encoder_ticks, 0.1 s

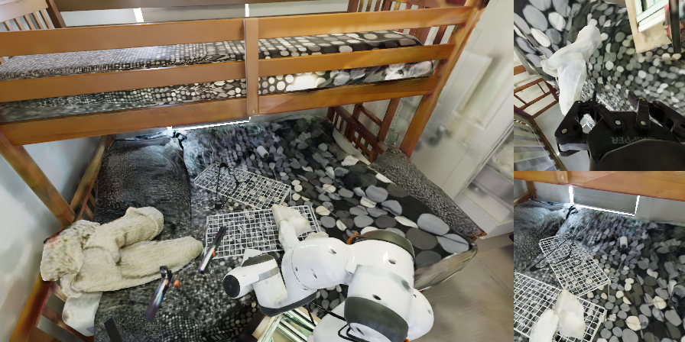R joints 67 -14 31 -160 -54 130 71, 355 -98 190, 4 -70 -71, 39 67 -63, 73. Camera 73 351 1192, 45 -60 -66, -81 -59 -2
2811,1885,2400,224,1439,3527,2852,73

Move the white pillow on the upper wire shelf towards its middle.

2816,1711,2245,173,1559,3627,2668,84
